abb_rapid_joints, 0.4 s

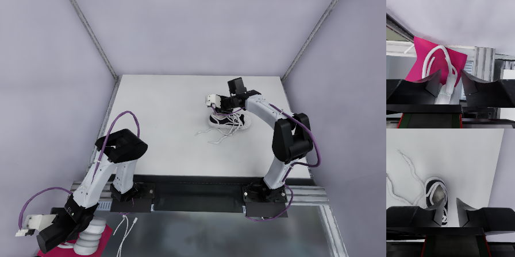R joints 21 106 79 -30 -22 -68, 418 -110 112, 34 54 -77, 92 -2 40, 34. L joints 142 57 26 -17 37 31, -139 515 84, -6 79 -60, 99 10 3, 55. Camera -121 16 851, 49 2 -87, 3 -100 -1
T_ROB_R: MoveAbsJ [20.6,105.9,79.1,-30.0,-22.4,-68.3], vmax, fine, tool0;
T_ROB_R: g_MoveTo 34.5;
T_ROB_L: MoveAbsJ [142.2,56.6,26.0,-16.9,36.6,31.1], vmax, fine, tool0;
T_ROB_L: g_MoveTo 55.1;

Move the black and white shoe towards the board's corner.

T_ROB_R: MoveAbsJ [21.2,107.5,76.3,-27.1,-21.3,-66.5], vmax, fine, tool0;
T_ROB_R: g_MoveTo 33.8;
T_ROB_L: MoveAbsJ [140.8,58.0,23.3,-11.8,34.3,30.5], vmax, fine, tool0;
T_ROB_L: g_MoveTo 54.3;
